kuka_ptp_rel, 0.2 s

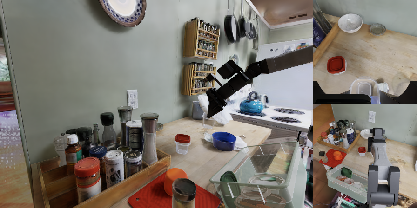R joints 22 86 67 -25 1 1, 371 148 164, 68 25 -69, 35 -94 0, 61. Camera 60 764 336, 74 -65 -19, -66 -75 1

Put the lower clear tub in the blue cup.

PTP_REL {A1 -1.63, A2 -7.53, A3 -5.83, A4 -2.91, A5 -0.35, A6 -0.21}
GRIP(55.1)
